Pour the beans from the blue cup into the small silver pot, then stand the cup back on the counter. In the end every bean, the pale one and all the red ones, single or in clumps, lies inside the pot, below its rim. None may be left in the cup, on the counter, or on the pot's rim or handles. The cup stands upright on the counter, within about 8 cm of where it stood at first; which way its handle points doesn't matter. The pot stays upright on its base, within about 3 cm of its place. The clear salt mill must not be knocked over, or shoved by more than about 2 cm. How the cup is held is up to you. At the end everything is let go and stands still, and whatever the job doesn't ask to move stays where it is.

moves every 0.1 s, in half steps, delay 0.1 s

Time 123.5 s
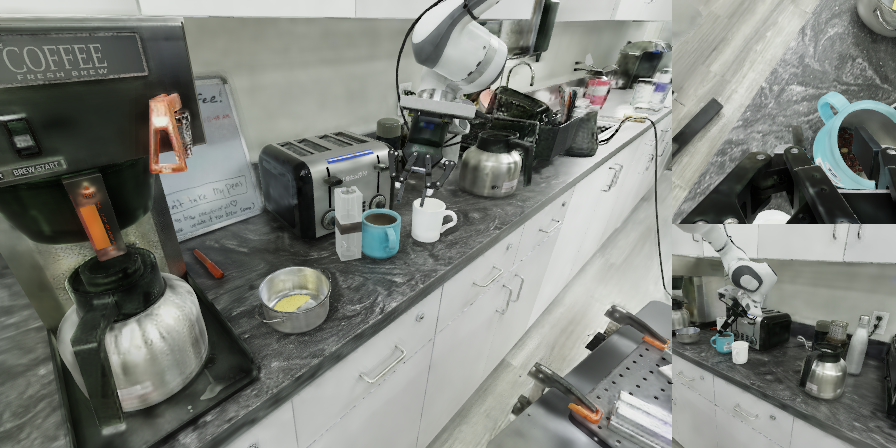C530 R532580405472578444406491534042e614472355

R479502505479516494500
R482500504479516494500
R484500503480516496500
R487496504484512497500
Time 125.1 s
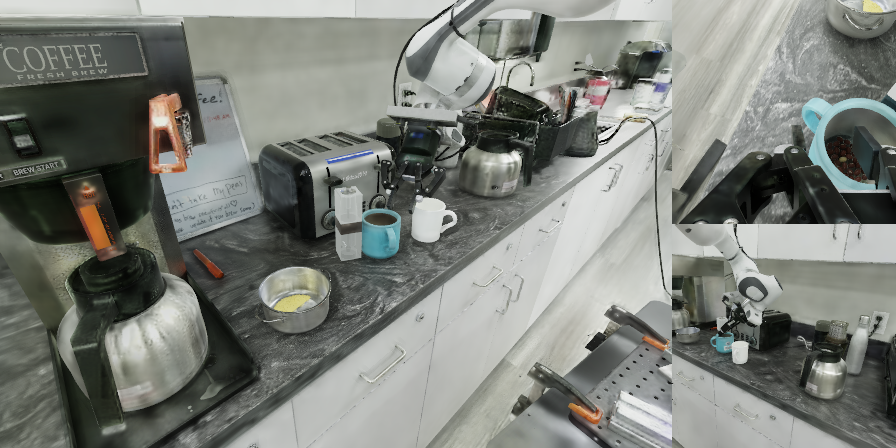C530 R528582405466569437412500547042e611476361

hold
hold
hold
hold
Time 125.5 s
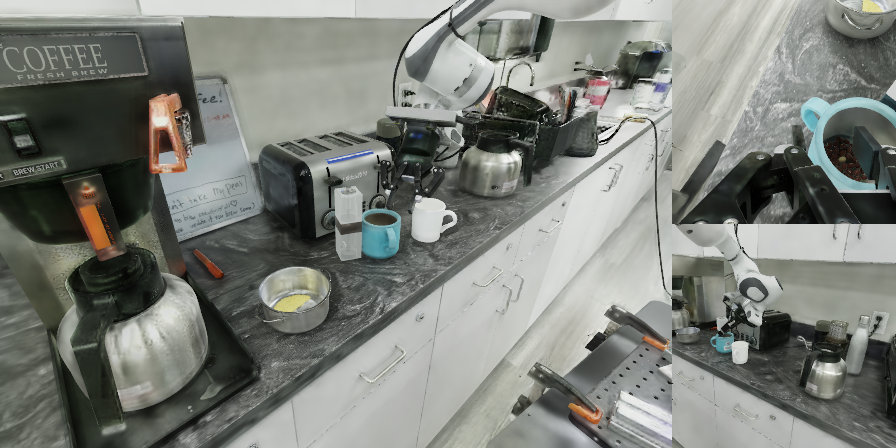C530 R528583405466569436412500547042e610476362

hold
R498504494
R497510492
R496514489
R496520487
R496520487
R496522487
R496524489
R496526489
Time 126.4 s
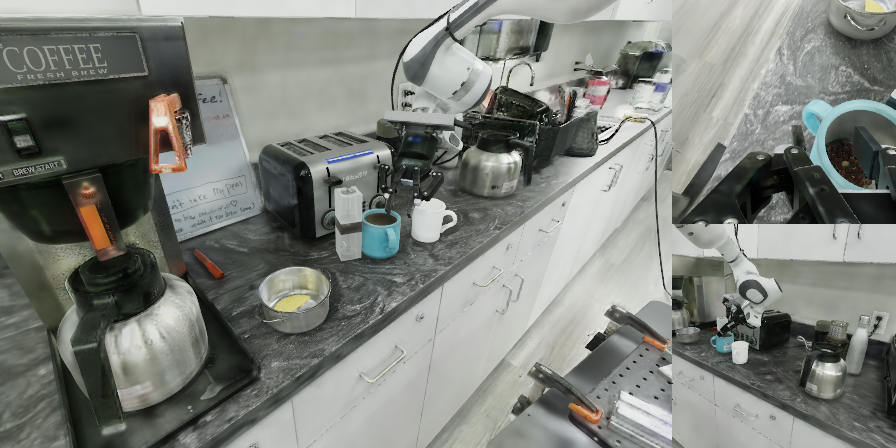C530 R527584403467568435412501547042e610477363

R496528489
R494526489506500500500
R495528491507500502500
R495530491507500502500
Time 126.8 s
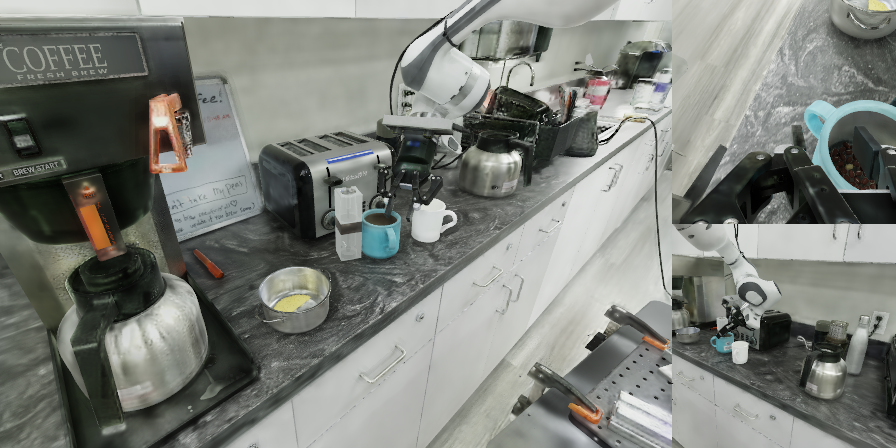C530 R526586402467568434411502546042e609478363

R497532491507502502500
R497534491507502502500
R497530491507500502500
R497526492507500502500
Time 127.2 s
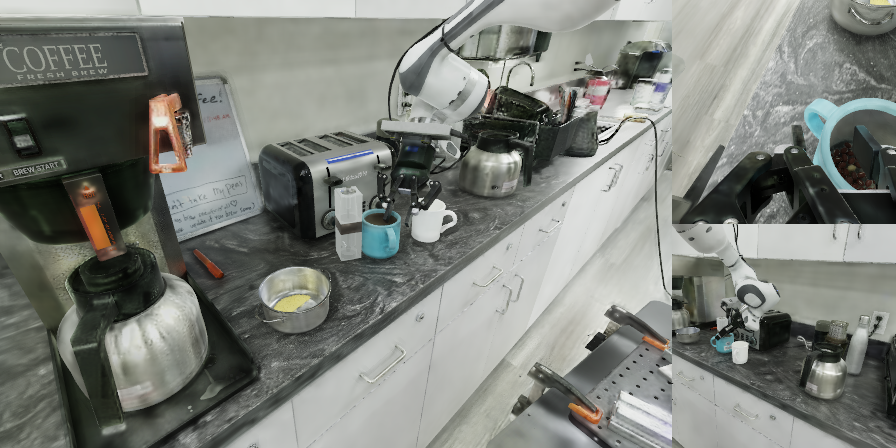C530 R526589401467568434412503547042e608478363

R498524494508500504500
R499520496508500504500
R499518496508500504500
R501516496508498504500
